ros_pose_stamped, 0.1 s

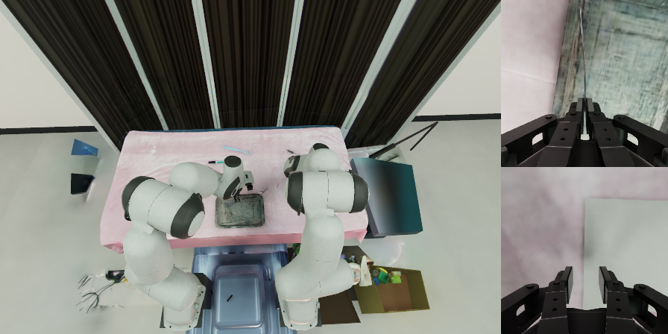R 500 -347 55, -1 0 -100, -47 -89 0, 28. L 424 31 68, -2 2 -100, -97 -22 2, 3. Camera -106 -43 1213, 53 0 -85, -1 -100 0
right_pose: {position: {x: 0.4999, y: -0.3471, z: 0.0550}, orientation: {x: -0.971, y: 0.240, z: 0.005, w: 0.001}}
right_gripper: {position: 0.0278}
left_pose: {position: {x: 0.4238, y: 0.0310, z: 0.0679}, orientation: {x: 0.782, y: -0.623, z: -0.014, w: 0.001}}
left_gripper: {position: 0.0027}

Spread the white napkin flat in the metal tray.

right_pose: {position: {x: 0.5114, y: -0.3520, z: 0.0336}, orientation: {x: -0.968, y: 0.249, z: 0.001, w: 0.000}}
left_pose: {position: {x: 0.4004, y: 0.0888, z: 0.0799}, orientation: {x: 0.901, y: -0.434, z: 0.001, w: 0.002}}
left_gripper: {position: 0.0001}
